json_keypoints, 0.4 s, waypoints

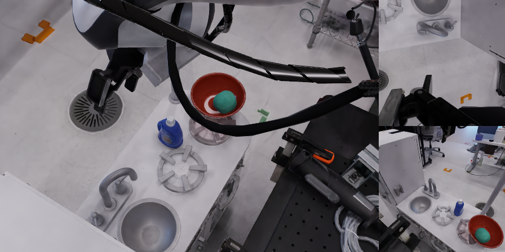R 666 50 418, 14 34 -93, -1 94 34, 87. Camera 296 347 1088, 28 -42 -86, -83 -56 0
{"arm": {"points": [649.1, 9.7, 530.0, 667.2, -0.5, 400.3, 665.6, 100.2, 436.3]}}

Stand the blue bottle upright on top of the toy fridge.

{"arm": {"points": [664.1, -57.5, 383.4, 686.0, -91.8, 258.4, 686.2, 14.4, 275.5]}}
